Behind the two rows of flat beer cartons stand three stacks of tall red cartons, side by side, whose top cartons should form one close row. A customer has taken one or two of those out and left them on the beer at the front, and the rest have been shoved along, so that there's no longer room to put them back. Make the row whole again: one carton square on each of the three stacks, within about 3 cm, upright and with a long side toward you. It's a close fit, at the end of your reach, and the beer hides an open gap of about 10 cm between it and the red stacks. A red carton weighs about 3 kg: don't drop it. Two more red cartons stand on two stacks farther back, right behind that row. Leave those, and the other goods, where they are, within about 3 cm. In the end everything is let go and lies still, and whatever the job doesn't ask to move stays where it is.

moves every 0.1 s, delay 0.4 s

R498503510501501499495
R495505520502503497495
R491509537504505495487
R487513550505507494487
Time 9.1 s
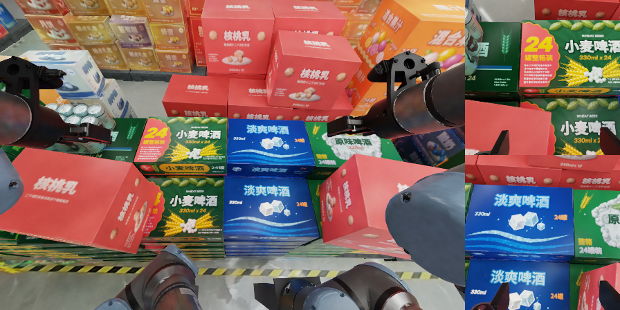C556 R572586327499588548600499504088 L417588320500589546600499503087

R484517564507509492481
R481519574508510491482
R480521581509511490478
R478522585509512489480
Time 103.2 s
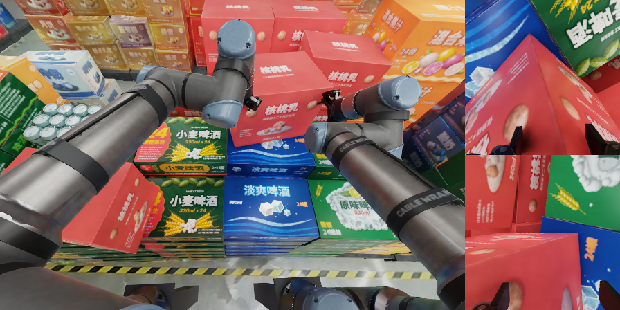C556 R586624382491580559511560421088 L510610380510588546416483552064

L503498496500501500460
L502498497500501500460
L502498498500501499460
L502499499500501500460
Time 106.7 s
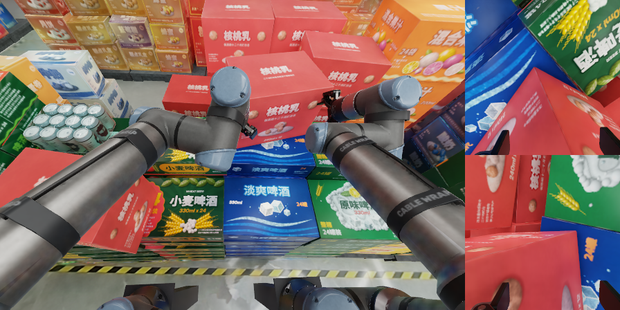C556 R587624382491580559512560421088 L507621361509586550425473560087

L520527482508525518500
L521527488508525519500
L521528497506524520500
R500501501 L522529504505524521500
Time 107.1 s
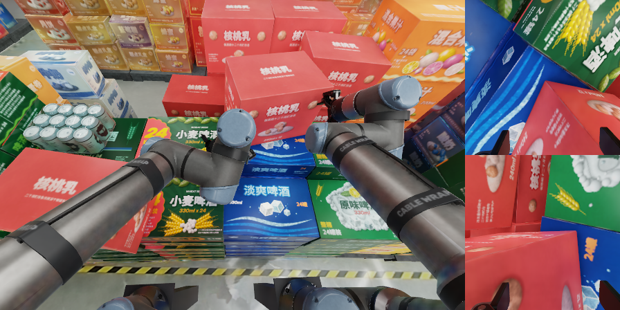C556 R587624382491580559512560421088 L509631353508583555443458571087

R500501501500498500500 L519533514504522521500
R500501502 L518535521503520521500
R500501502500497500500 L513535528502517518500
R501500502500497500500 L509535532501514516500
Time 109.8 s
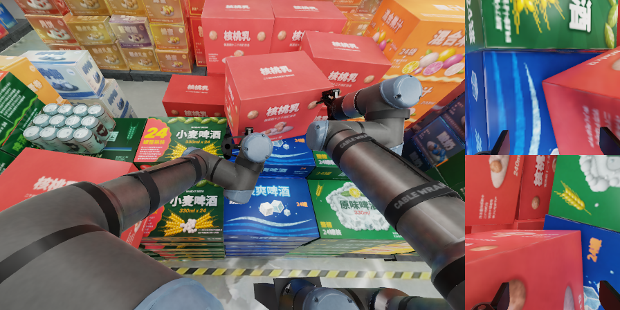C556 R586624384489580559515560422088 L517654366500580560500440580087

R498499502500501500500 L498500503
R498499502 L498500504501501500500
R497500502 L498500504
R497500502 L498500505
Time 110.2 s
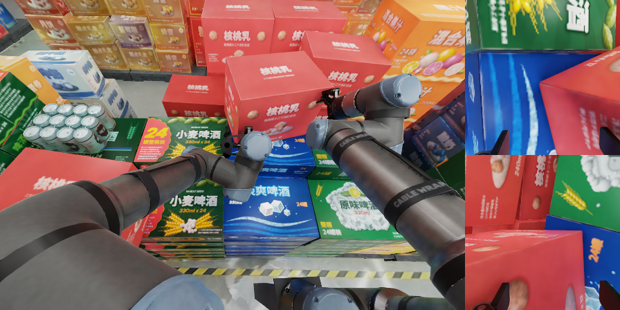C556 R586624385489580559515560422088 L517653367500580560500440580087

R497500502 L498500505
R497500502500501500500 L498500505
R497500502 L498500505
R498500503 L498500505500501500500
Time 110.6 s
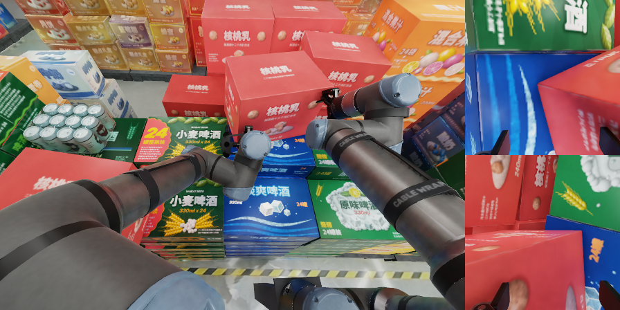C556 R586624385489580559514560422087 L517653368501580560501440580087

R498500503 L498500505
R498500502 L497500505
R498500502500501500500 L497500506
R498500502 L497500506
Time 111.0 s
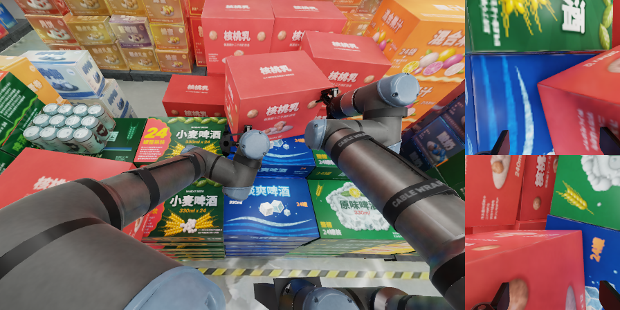C556 R586624385490580560514560422088 L517653369501580561501439580087

R498500502 L497500506500501500500
R498500502 L498500506
R499500502500501500500 L498500505
R499500502 L498500505
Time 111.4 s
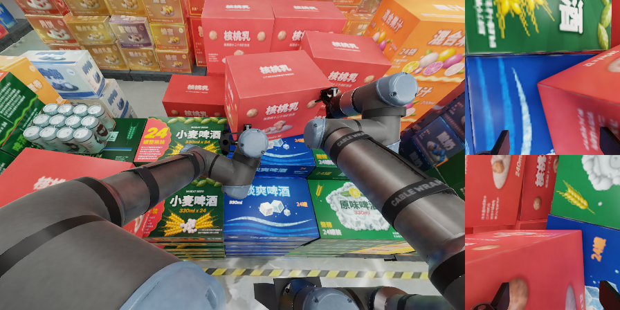C556 R585624386490580560513560421088 L516653370502580561502439580087

R498500502 L498500505
R498500502500501500500 L498500505500501500500
R498500502 L498500506
R498500502 L498500506
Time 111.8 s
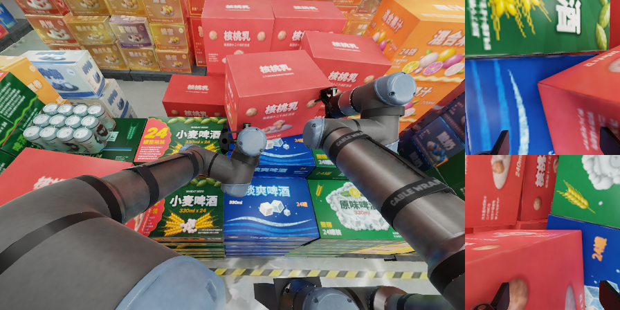C556 R585624386490580560513560421087 L516653371502580561502439580087

R498499502500501500500 L498500506
R498499502 L497500505500501500500
R499500502 L497500505
R499500502500502500500 L497500505
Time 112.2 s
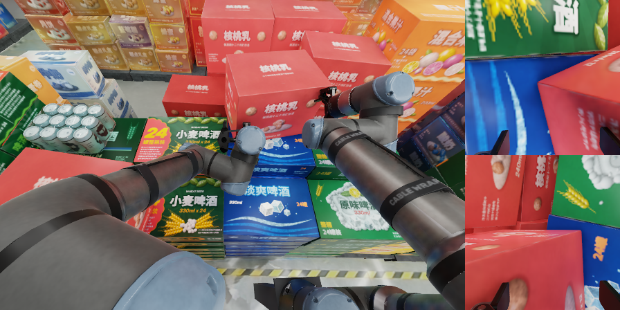C556 R585624387491580560512560421087 L515653372503580561503439579087

R499500502 L497500506
R498500502 L497500506500501500500
R498500502 L497500506
R500500500 L500500500
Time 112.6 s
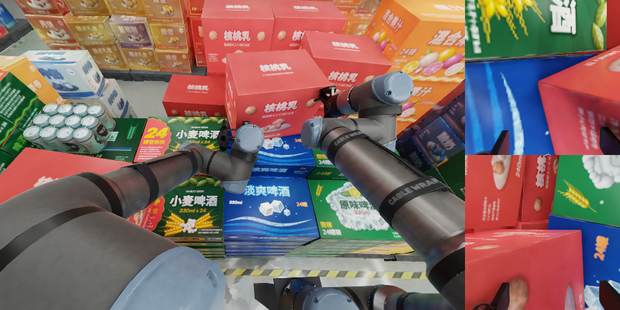C556 R584624387491580560511560421087 L515653374503580561504439579087

hold
L500500499
L500499498
L501499493
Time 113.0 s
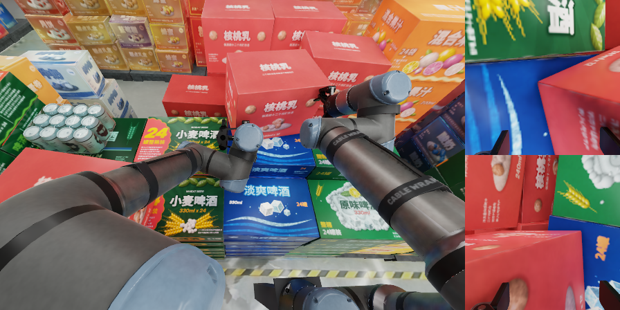C556 R584624387492580560510560421087 L515653374503579561504439579087

L501500493
L501499493
L501499495
L501499497
L501499498
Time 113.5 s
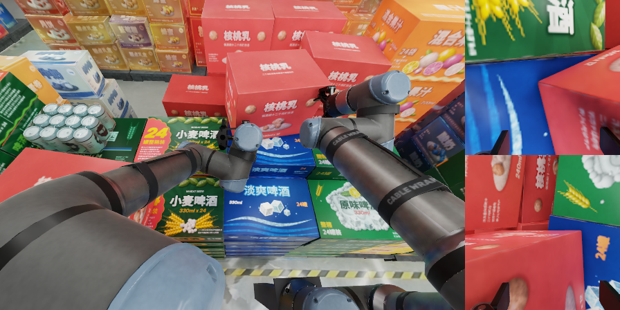C556 R584624387492580560510560421087 L515653374504580560504439579087

L500498498
L500498499
hold
R500500501 L499500501500499500500
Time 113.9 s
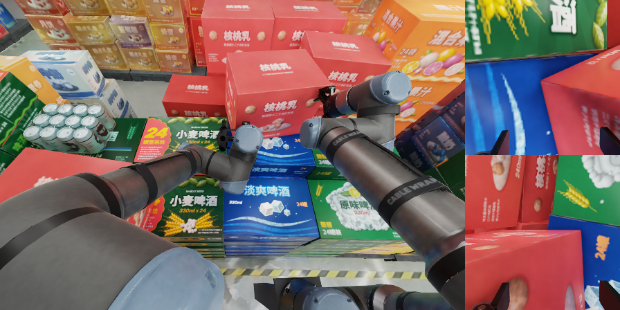C556 R584624387492580560510560421087 L515653373504580560504439579087

L499501502
L499502503
R499500502 L499502505
R499501502 L499502506
R499501502 L498503506
